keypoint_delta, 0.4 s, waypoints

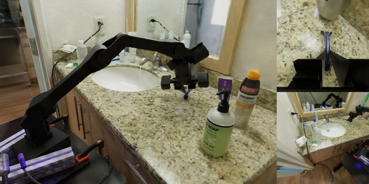R 214 355 746, 32 83 46, 93 -21 -29, 10. Camera 376, 1 44 90, 100 -1 0

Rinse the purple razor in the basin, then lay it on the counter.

R485485507514495500494498506
